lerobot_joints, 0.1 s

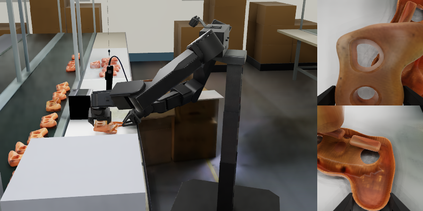R joints -22 -1 64 -75 -22 -44 30, 563 84 14, 79 22 -58, 28 -96 1, 36. L joints 52 -34 -61 54 44 -51 -42, 641 216 54, 17 -41 -90, -93 -36 -1, 67. Torso joints 60. Base. Camera -128 1826 797, 26 -90 -34, -96 -27 0
{"right_j1.pos": -21.8, "right_j2.pos": -0.6, "right_j3.pos": 63.6, "right_j4.pos": -75.0, "right_j5.pos": -22.2, "right_j6.pos": -44.1, "right_j7.pos": 30.2, "right_grip.pos": 36, "left_j1.pos": 52.4, "left_j2.pos": -34.0, "left_j3.pos": -61.3, "left_j4.pos": 54.0, "left_j5.pos": 44.2, "left_j6.pos": -50.9, "left_j7.pos": -41.8, "left_grip.pos": 67, "t1.pos": 60.0, "forward.pos": 0.0, "left.pos": 0.0, "turn_left.pos": 0.0}

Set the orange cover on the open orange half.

{"right_j1.pos": -21.8, "right_j2.pos": -0.6, "right_j3.pos": 63.6, "right_j4.pos": -75.0, "right_j5.pos": -22.2, "right_j6.pos": -44.1, "right_j7.pos": 30.2, "right_grip.pos": 34, "left_j1.pos": 55.3, "left_j2.pos": -30.8, "left_j3.pos": -63.8, "left_j4.pos": 49.3, "left_j5.pos": 38.2, "left_j6.pos": -58.1, "left_j7.pos": -35.7, "left_grip.pos": 62, "t1.pos": 60.0, "forward.pos": 0.0, "left.pos": 0.0, "turn_left.pos": 0.0}
